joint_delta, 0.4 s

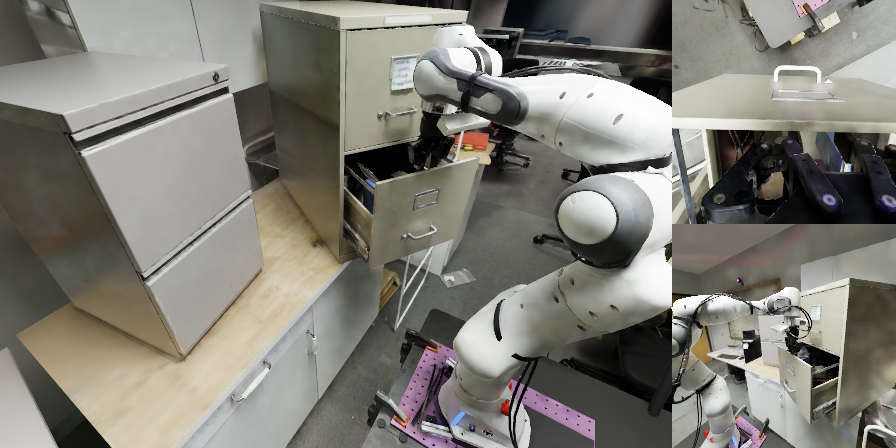R joints -20 -26 -18 -112 -7 87 -6, 300 -286 414, 1 1 -100, 51 86 1, 44. Camera 72 529 839, 43 -67 -60, -84 -54 0

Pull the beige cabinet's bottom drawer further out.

R469333533370467458517501
